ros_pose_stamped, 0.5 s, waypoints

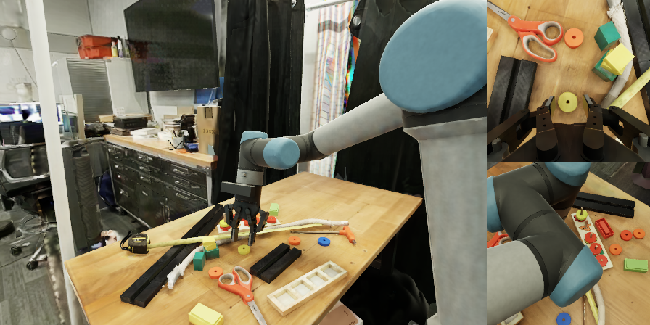R 547 65 46, -8 26 -96, 96 28 0, 43. Camera 80 514 437, 69 -68 -25, -70 -71 -2
pose: {position: {x: 0.5472, y: 0.0650, z: 0.0456}, orientation: {x: -0.593, y: -0.793, z: -0.083, w: 0.112}}
gripper: {position: 0.0427}

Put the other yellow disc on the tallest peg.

pose: {position: {x: 0.5457, y: 0.0661, z: 0.0231}, orientation: {x: -0.594, y: -0.792, z: -0.083, w: 0.112}}
gripper: {position: 0.0430}
